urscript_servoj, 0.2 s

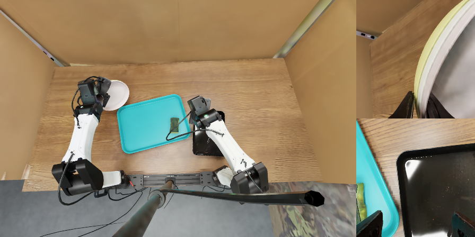R joints 24 81 63 -55 12 34, 298 -161 154, 38 -7 -92, -20 -98 -1, 63. L joints 9 88 69 -23 -14 40, 430 353 222, 68 34 -64, -19 -77 -61, 9. Camera 23 -49 940, 33 0 -94, -3 -100 -2
servoj([0.4158, 1.4114, 1.1013, -0.9557, 0.2048, 0.5971]) # right
rq_move(84) # right
servoj([0.1495, 1.5372, 1.2082, -0.4062, -0.2530, 0.6934]) # left
rq_move(231) # left

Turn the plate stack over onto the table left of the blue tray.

servoj([0.3297, 1.3710, 1.0579, -0.9677, 0.1677, 0.4778]) # right
servoj([0.2055, 1.4632, 1.0268, -0.1605, -0.3450, 0.9441]) # left
rq_move(255) # left
